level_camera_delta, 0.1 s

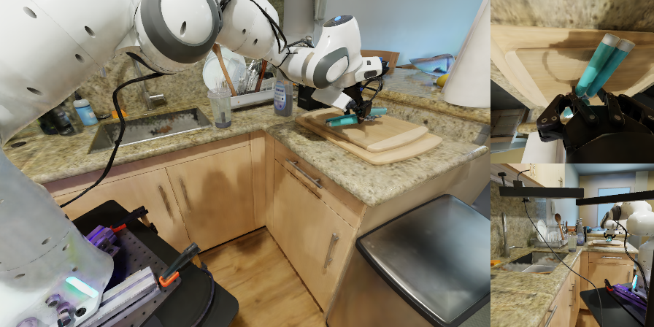R 381 287 707, 43 87 26, -43 -6 90, 56. Camera 513, -3 55 84, 100 6 0

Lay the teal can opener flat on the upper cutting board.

R514518491503503501460
